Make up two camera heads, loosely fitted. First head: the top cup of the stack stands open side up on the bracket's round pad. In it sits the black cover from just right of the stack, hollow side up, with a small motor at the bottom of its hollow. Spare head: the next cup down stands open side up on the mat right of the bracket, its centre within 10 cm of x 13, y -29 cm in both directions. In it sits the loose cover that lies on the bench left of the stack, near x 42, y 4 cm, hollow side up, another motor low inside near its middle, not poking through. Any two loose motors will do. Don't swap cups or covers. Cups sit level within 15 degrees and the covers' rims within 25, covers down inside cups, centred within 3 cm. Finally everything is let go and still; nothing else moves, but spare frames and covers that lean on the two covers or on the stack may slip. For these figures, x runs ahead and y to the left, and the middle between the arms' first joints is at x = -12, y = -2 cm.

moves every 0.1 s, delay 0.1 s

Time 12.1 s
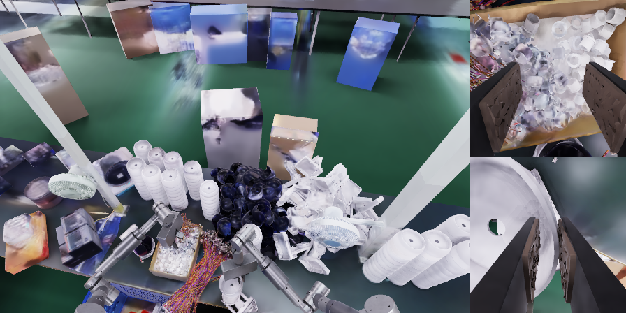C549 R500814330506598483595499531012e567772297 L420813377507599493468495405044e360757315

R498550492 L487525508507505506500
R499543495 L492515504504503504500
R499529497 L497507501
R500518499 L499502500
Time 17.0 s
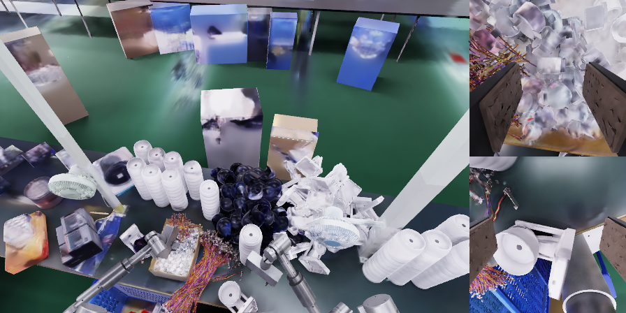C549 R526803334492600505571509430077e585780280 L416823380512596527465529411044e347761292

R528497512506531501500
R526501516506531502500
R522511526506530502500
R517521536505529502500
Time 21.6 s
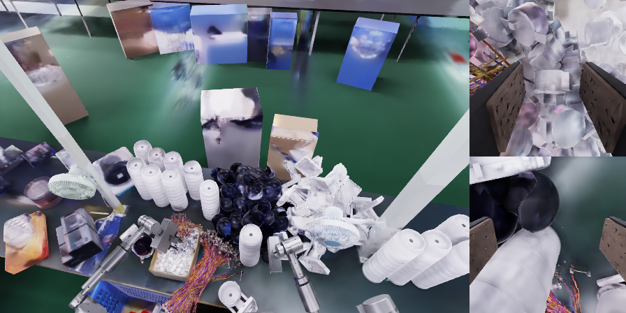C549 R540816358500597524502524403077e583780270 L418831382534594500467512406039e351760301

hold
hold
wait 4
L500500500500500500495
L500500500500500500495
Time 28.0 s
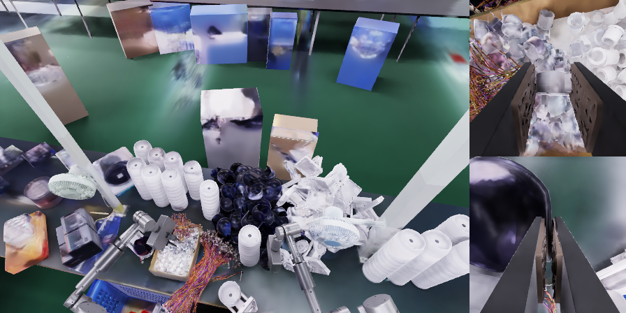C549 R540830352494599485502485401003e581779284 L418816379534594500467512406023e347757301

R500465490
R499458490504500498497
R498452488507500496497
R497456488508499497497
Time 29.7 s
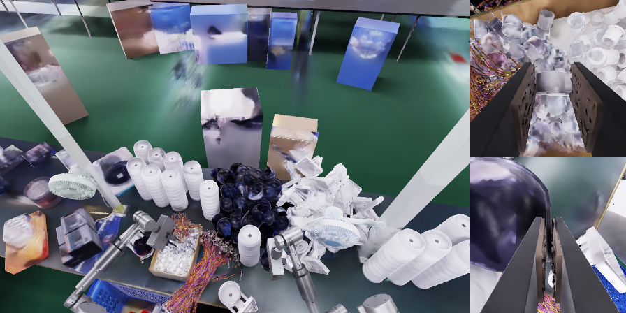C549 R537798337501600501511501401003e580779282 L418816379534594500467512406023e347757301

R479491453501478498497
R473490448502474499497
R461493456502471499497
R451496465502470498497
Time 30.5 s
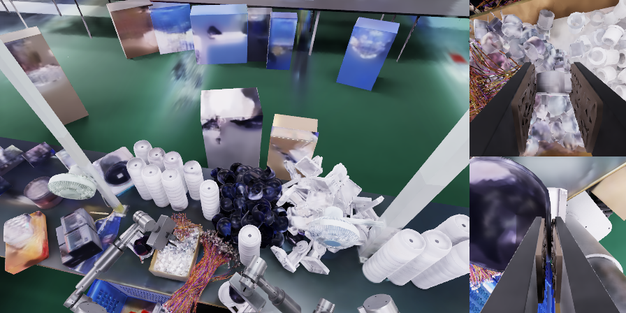C549 R503799310502600507578503438003e572778283 L418816379534594500467512406023e347757301

R475541519500491499497e503498516
R482541519501494500497e506499516
R492536512
R498532503
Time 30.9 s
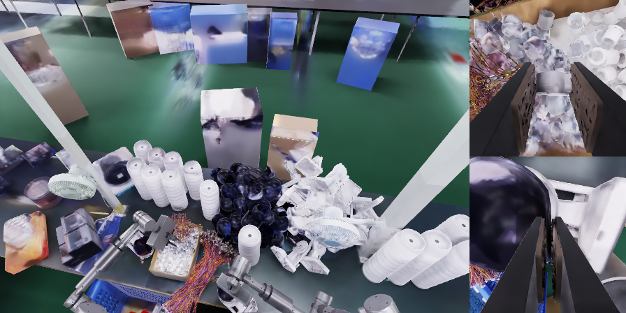C549 R495816318501600509584504445003e573777287 L418816379534594500467512406023e347757301

R500522500
R501514500
R501507500
Re502499506
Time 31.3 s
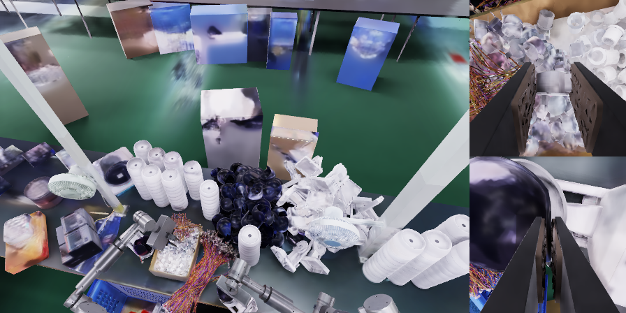C549 R495823318502600508584503445003e575778287 L418816379534594500467512406023e347757301

Re501499506
hold
hold
hold
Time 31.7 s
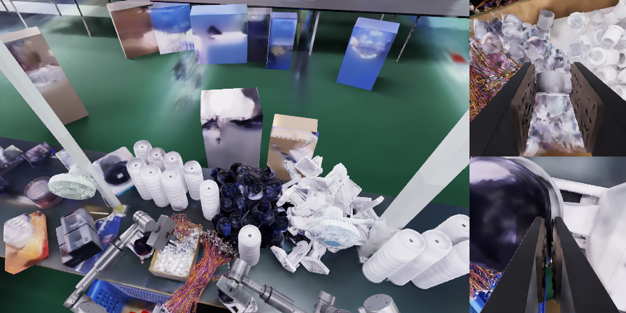C549 R495823317502600508584503445003e576778287 L418816379534594500467512406023e347757301

R500500500500500500521
R500500500500500500521
R500500500500500500508
hold
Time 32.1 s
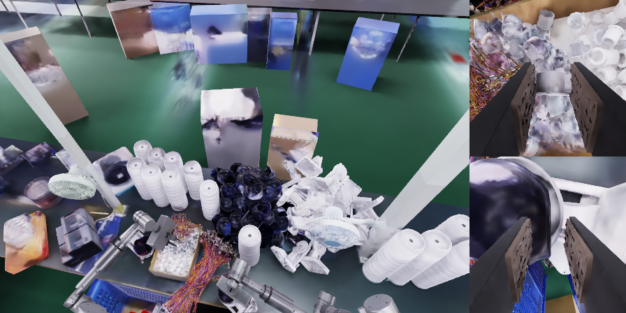C549 R495823317502600508584503445023e576778287 L418816379534594500467512406023e347757301

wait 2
L505497497499497500500
L510493494498494501500
R500493500 L520486487497488501500
R500486500 L529480481495482501500
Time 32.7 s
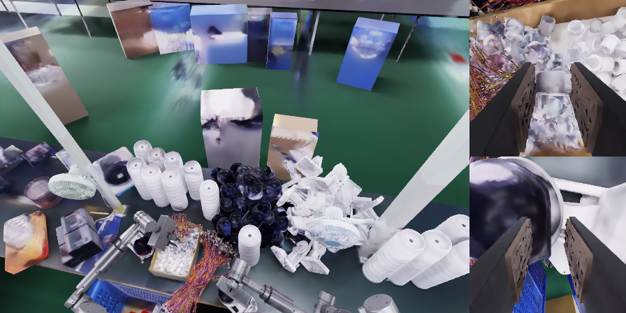C549 R495822318502600508584503446023e575778288 L422812377533594502479509403023e350759301

R500473500e494495513 L538479472493478502500
R500462500e491493517 L544479466493474503500
R506457504506494503500 L546483461493473503500
R512456506512489506500 L544487457492472502500
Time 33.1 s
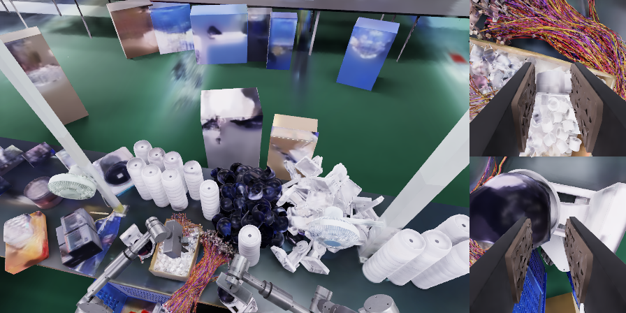C549 R496807318499599512585507449023e577777293 L439803363528596502519497402023e360765300

R519462507517485509500 L542493454492472502500
R524468509520482511500 L542497453492473503500
R527470510521481511500 L542498451492472502500
R527470511522481511500 L541498451492472502500e551520473
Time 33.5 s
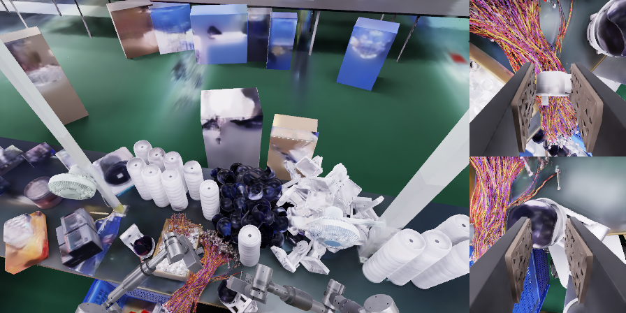C549 R505791322477590536592532478023e596776299 L458801343523597502560487421023e378773295

R526471512522481511511e582491502 L540504454493476502500e549516471
R525473512522481511511e593481497 L541509458494479502500
R525476513522481511500 L540525469496487501500
R526479515522481511500 L540538480498496500500
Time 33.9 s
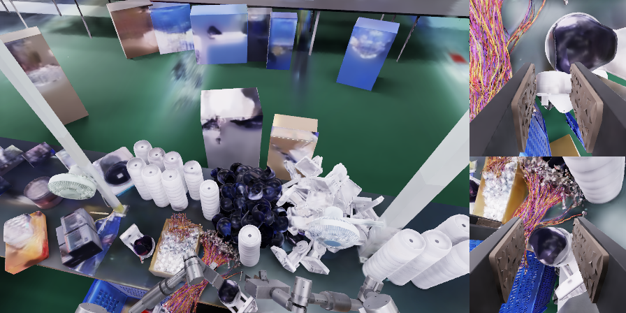C549 R514778328447567552584550520034e633766301 L476806326521598500581483444023e394778285

R526480516522481511500 L529547488
R525480515522481510500 L520552495
R525480515522481510500e572418468 L513544497
R526481516522481509500e551431458 L506533499
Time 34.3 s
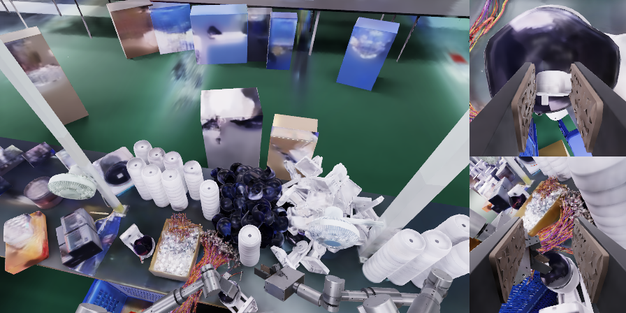C549 R522767333421536549561551560034e670738294 L486826324520598499582483446023e397779280

R524481514522481510500 L504523500
R523481512522481511500 L503517500
R521486510518483509500 L501508500
R517487510515486507500
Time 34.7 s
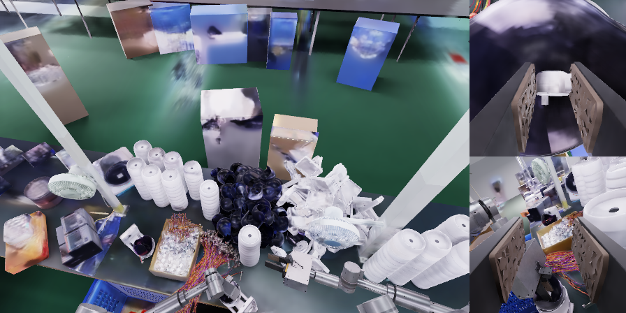C549 R531760339406509532533536587034e681725279 L487833324520598499582483446023e396779279

R511490507511491505500
R507493504506494504500
R503497502503497502500
hold
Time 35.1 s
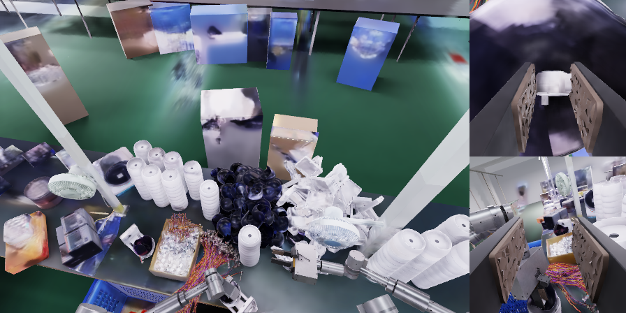C549 R535756341402500522521527594034e681727276 L487833324520598499582483446023e396779278

hold
hold
hold
L500500500500500500514
L500500500500500500510
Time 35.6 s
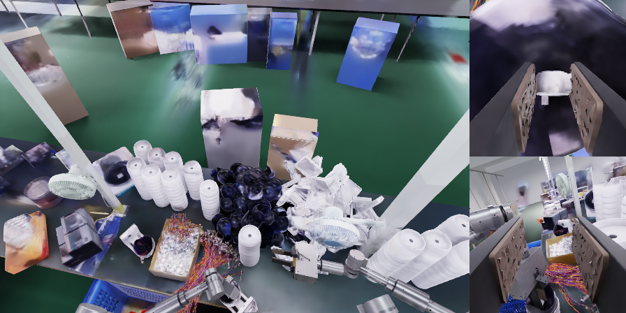C549 R534756341402500522521527594034e681727276 L487833324520598499582483446033e396779278

hold
hold
hold
hold
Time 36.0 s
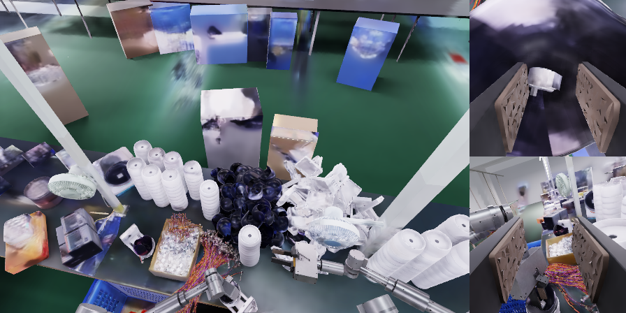C549 R534756341402500522521527594034e681727276 L487833324520598499582483446034e396779279

L499493500
L498486500
L495472500
L492461500
L491450506500499501500
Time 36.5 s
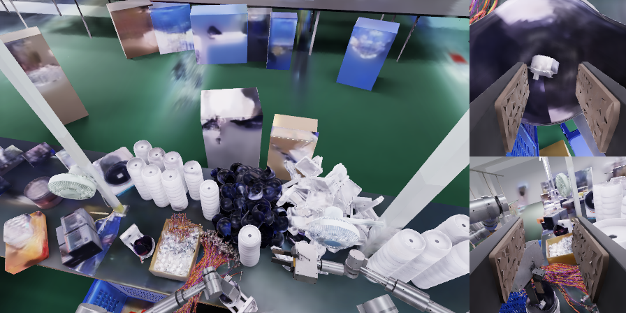C549 R534756341402500522521527594034e681727276 L484823323520598499582483445034e398779281

L492442511500498502500
L496441521501498503500
L497443528500498505500
L498444532500497506500e532478553
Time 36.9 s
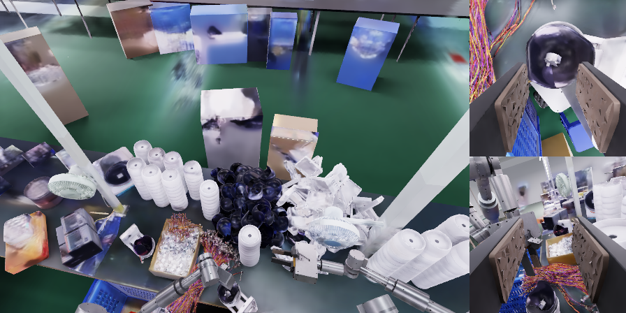C549 R534756341402500522521527594034e681727276 L481798331514599499585488448034e408775294

L500443533501497506500e529472556
L501443535501498506500
L502445535501498505500
L512453539501498504500
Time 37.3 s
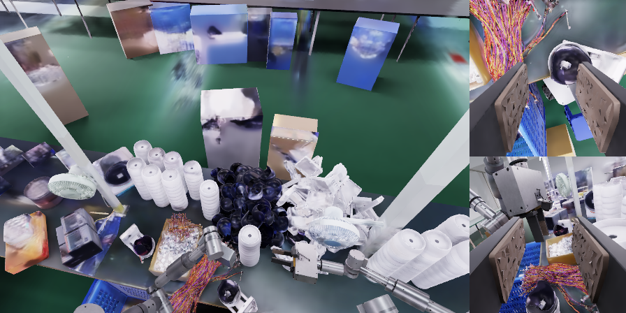C549 R534756341402500522521527594034e681727276 L480775346504600499588496452034e420762315

L522460544500498504500e520451550
L533473546e516450545
L541486546
L538494538
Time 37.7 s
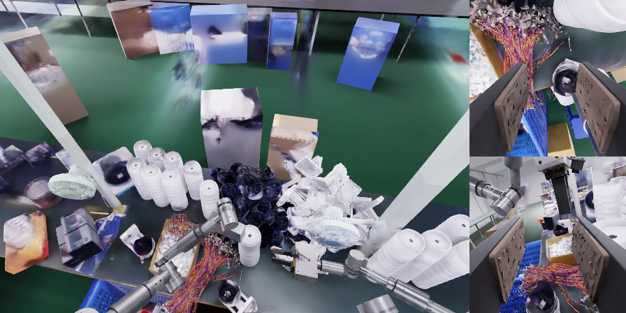C549 R534756341402500522521527594034e681727276 L492765365500600499589499454034e429745331

L534497532
L524498522
L515498513
L507499506e501488507
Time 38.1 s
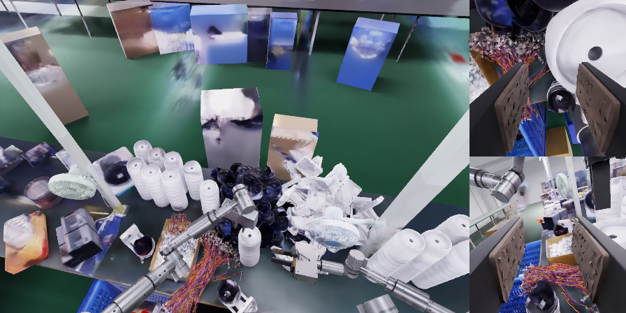C549 R534756341402500522521527594034e681727276 L502765375500600499589500454034e434734337

L502499502e497494505
hold
hold
hold
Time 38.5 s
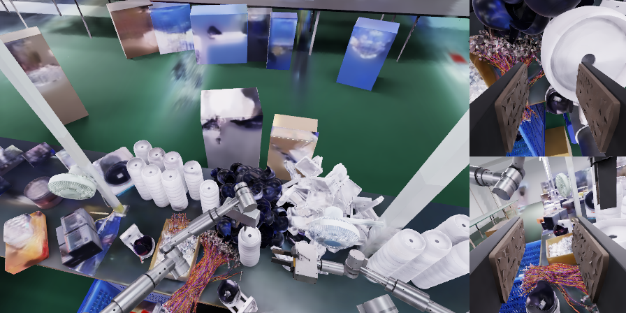C549 R534756341402500522521527594034e681727276 L503764375501600499589499453034e434733337

hold
L499506500
L499511500
L498520500
L498527500
L498523499
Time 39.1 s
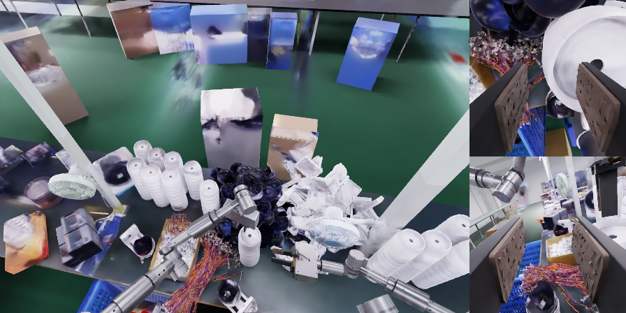C549 R534756341402500522521527594034e681727276 L503772376501600499589499454034e433735337

L499516499
L500507500500500501467e495499503
L500502500500500501467e496496504
L500500500500500500487
